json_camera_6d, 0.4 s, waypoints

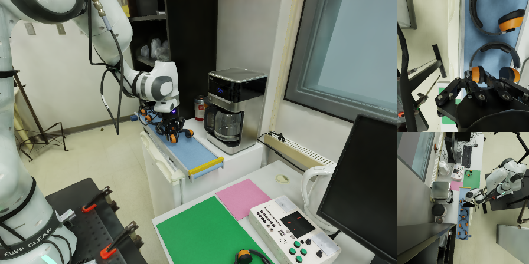R -118 28 901, 2 87 50, 83 -30 47, 35. Camera 697, -1 -87 -50
{"arm": {"position": [-0.118, 0.028, 0.901], "rotation": [-0.557, -0.403, 0.726, 0.830, -0.296, 0.472], "gripper": 0.035}}

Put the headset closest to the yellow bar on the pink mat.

{"arm": {"position": [-0.053, -0.005, 0.827], "rotation": [-0.828, -0.275, 0.489, 0.561, -0.416, 0.716], "gripper": 0.000}}
